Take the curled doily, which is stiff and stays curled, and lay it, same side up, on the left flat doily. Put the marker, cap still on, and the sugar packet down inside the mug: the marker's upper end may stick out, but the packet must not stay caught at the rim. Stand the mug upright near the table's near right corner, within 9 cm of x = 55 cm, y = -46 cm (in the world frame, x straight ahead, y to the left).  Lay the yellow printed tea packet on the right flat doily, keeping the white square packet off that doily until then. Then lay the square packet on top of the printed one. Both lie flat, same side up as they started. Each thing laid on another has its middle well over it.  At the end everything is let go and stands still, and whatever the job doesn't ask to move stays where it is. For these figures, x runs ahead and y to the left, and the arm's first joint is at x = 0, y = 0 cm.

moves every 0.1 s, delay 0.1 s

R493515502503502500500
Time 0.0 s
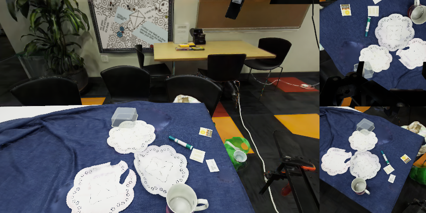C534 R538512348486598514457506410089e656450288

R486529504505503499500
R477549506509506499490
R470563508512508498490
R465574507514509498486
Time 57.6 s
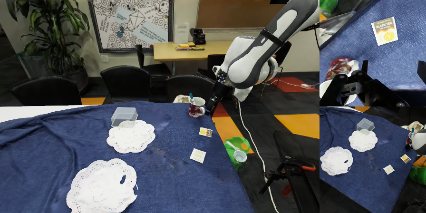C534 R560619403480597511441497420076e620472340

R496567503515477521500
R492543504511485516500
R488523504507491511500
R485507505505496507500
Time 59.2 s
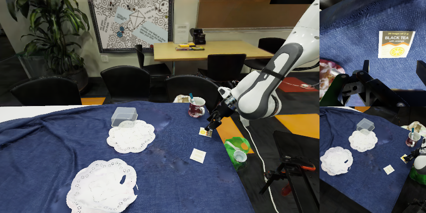C534 R559640403457589518462500407075e633494363

hold
R495507497500500501500
R492516494
R492525494
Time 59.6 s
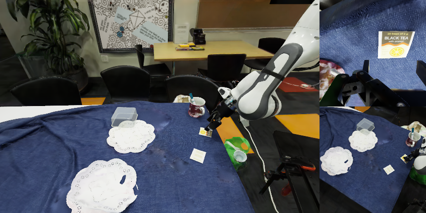C534 R559640403457589518462500408075e632495363

R493531497
R495529500
R497524503
R498515504
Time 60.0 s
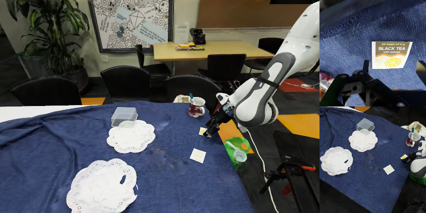C534 R557647401457589517462500407075e630500365

R498508504
R498503503
R498501502
R499500501501499500492
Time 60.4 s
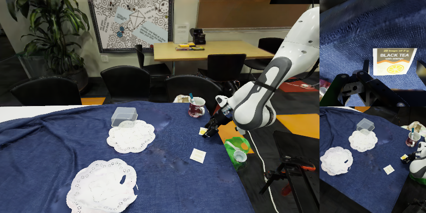C534 R557650402457588518461499408075e629504366

R499500500500499500492
R500499500500499500486
R501500498500499500492
R502500498499499500460
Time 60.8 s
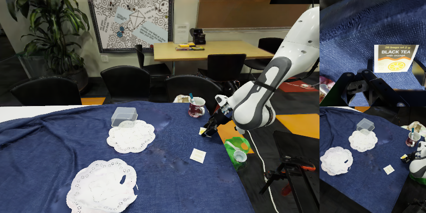C534 R556649402456588518462500408061e629504366

R504501498499499499460
R505502498499499499460
R505502499499499499460
R505502499499499499460
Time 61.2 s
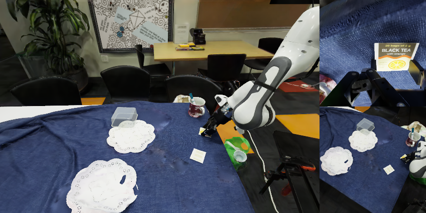C534 R556649402456588518462500407055e629503366

R505502499
R505502499
R505502499
R505502498
R504486498
R503469498
R480458496499502499490
R456449493499503499490
R430453488498506499490
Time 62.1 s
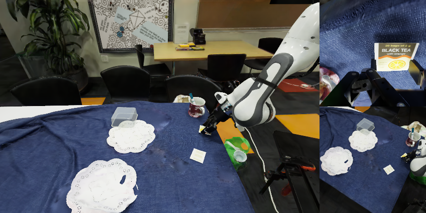C534 R554644404456588519463501407055e628500364

R413461485498508499490
R402471486499509499490
R401479490499509499490
R403487494499510500490
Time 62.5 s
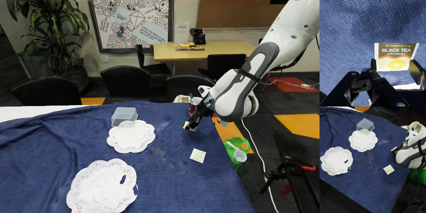C534 R530635400457588519460500408055e611494354

R404491498499510500490
R403496500500510501490
R401502500500510501490
R401509499500510502490
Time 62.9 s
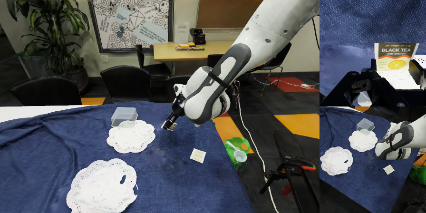C534 R503632397460589521455501411055e591497340

R401513498500510502490
R412517499500509503490
R422519500500508503490
R445515502500507503490
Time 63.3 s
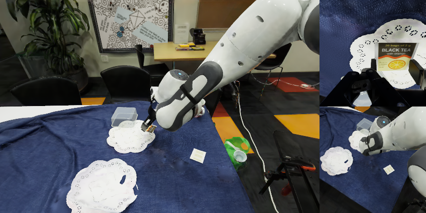C534 R479634395462589524449502414055e577510329

R465510504499506504490
R479505503499505504490
R486500502498504503490
R489497500498504503490
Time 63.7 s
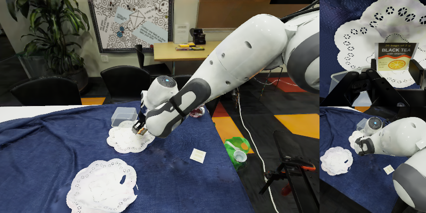C534 R470638396462589526448503415055e573520326

R490496498497504503490
R492497497498503502490
R495500496
R497501496
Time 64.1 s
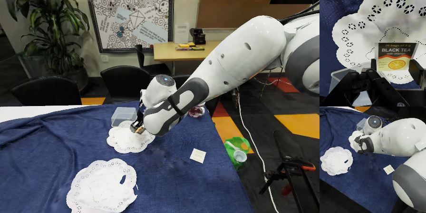C534 R468637397461588526446500416055e573522326

R499502497
hold
R502500501
R502499502
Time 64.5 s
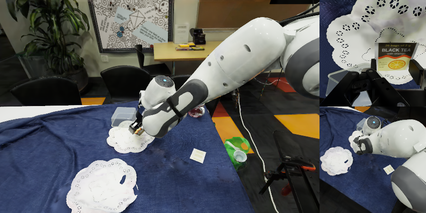C534 R467637396461588526445500416055e573522325

R501499501
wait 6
R501513500
R501528500
R501533500
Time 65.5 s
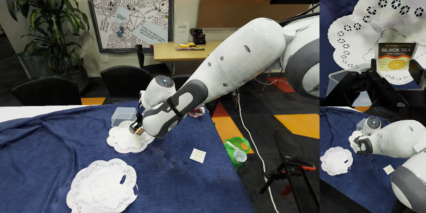C534 R468638396461588526445500416055e573523325

R498532501
R496521503
R494510504
R494502505
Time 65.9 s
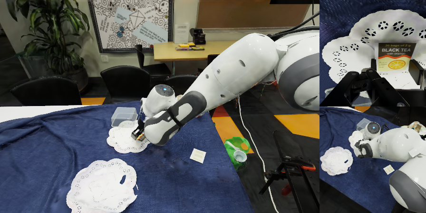C534 R469647395463589525445501416055e572529325

R495499506
R496499506500501502517
R497500505500501502517
R498501504500501501517
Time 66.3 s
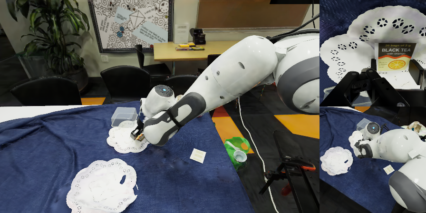C534 R468647395462589525445500416058e572530325

R499502503500500501510
R499501502
hold
hold
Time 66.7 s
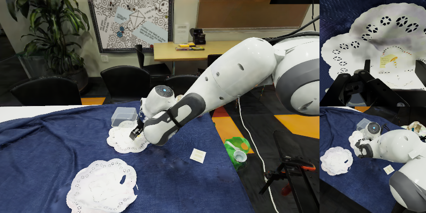C534 R468647396461589526445500417072e573531326

R499499498
R499499498
hold
hold
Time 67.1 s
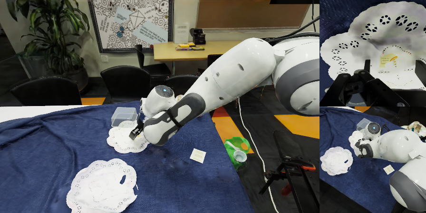C534 R467647396461588526444499417072e573532326

hold
R501486500
R501472500
R518461492500499499500
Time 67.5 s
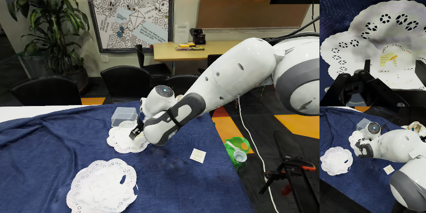C534 R467646397460588526445500417072e573530326

R536455483499498497500
R562463471498496495505
R582471462497495494505
R595481455496494493506
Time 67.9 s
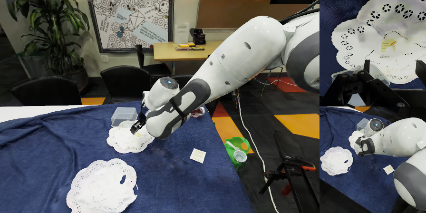C534 R471637395458587527445500416075e574518327

R603487452496494492500
R605491451497493492505
R604493451497493493500
R603496452497494493500
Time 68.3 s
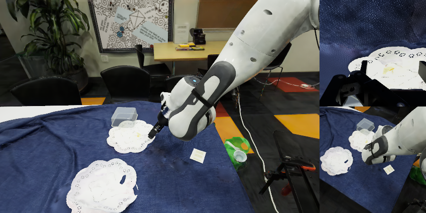C534 R494636386460589523449499414081e582501331

R602498454498494493500
R597501458498494494500
R592504460498494494500
R581506466498495495500
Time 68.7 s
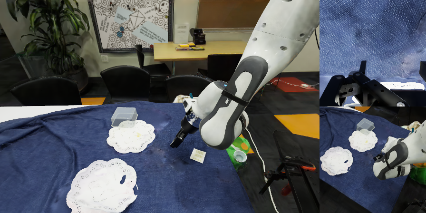C534 R521639373463591518454499411083e591492337

R570508471499496495500
R550503480500497496500
R533499487500498497500
R520496492500498497500
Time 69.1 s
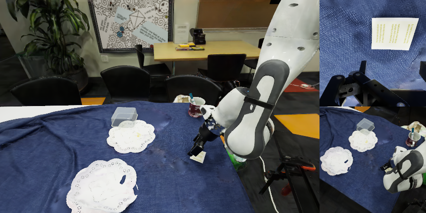C534 R534642367464592516456499410083e596490341

R515494496500498497500
R515494498
R516495498
R515496498
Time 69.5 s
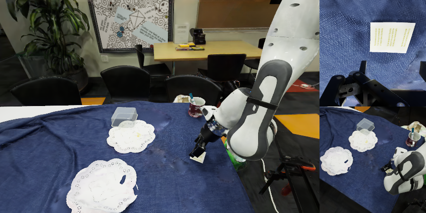C534 R535641366464592516457499410083e596490341

R512497499
R508499500
R504500501
R501501501
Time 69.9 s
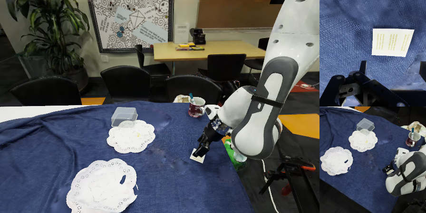C534 R538640365466593516457500410083e598487340

R500502501
R499502501
R498502501
R498502501
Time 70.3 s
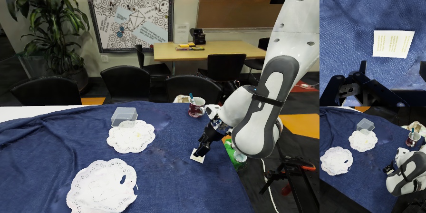C534 R539640365466593515457500410083e598487340

R498501501
R498501501
R498501501
R498501501
R498501501
R498501500
R498502500
R499502500
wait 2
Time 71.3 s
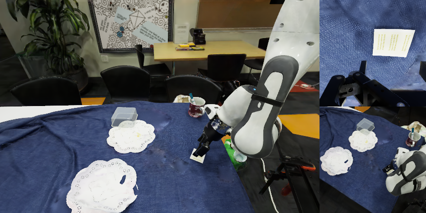C534 R538640366466593516458500409083e598487340

hold
R501512498500502501500
R501522496500504501500
R501528496500504501500
R498529498501503501500
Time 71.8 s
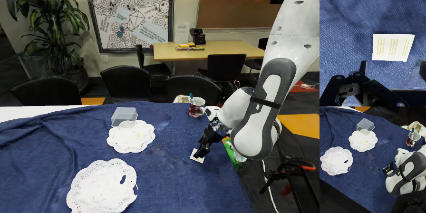C534 R539643365468593515457499410083e596489340

R497524501502502502500
R496519503502502502500
R496511503502502503500
R496505503502502503500
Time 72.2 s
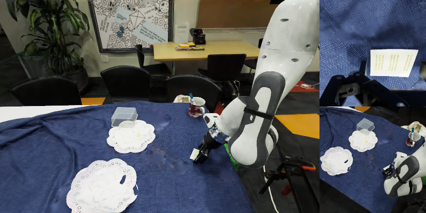C534 R540650364469594515456500410083e593495342

R500500500500500500500
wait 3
R499500501501500501492
R498499501501501502492
R499499501501501502486
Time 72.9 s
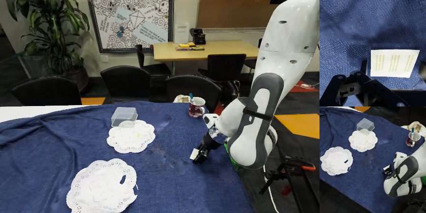C534 R539650364468593516456500410078e593496342

R501500501501501502492
R502500501501501501460
R504501502500502501460
R504502502500502501460
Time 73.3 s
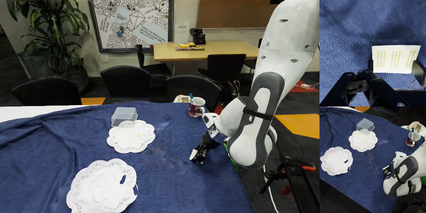C534 R538649364467593516456500410063e593495341

R504502501500502501460
R504502501500502501460
R504502501
R504502501
R504502501
R504502501
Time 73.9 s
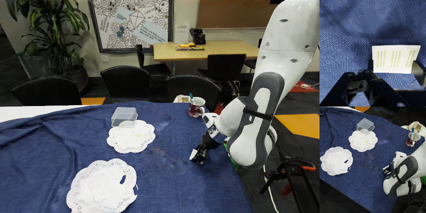C534 R538649364467593516456500410063e593495341

R504488501
R504474500
R487461507
R469449512500502500490
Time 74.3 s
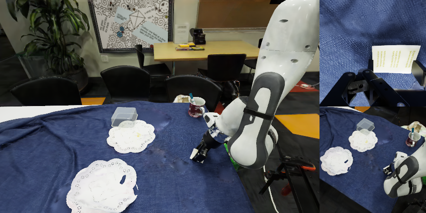C534 R538648365467593517455500411063e593494341

R447449518
R430455522499502500490
R419466524499502500490
R416476526499503500490
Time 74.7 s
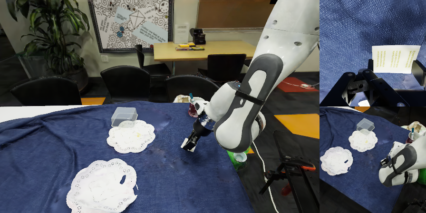C534 R526637372467593519452501412063e592488335

R415486528499503499490
R413493531499503500490
R411501532499503500490
R411506534500503500490
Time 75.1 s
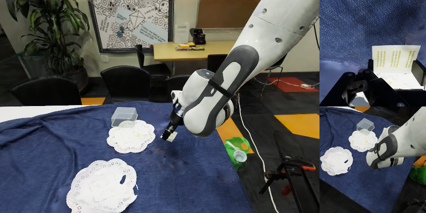C534 R503631381468593519450500414063e585492327

R413511533500503500490
R415513532500503500490
R424515527
R432517524501502500490
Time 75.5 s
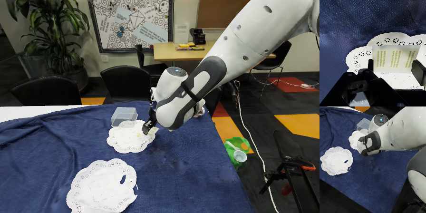C534 R482634390469593519446499416063e577506326

R451513517
R467507510
R479502505
R486496502
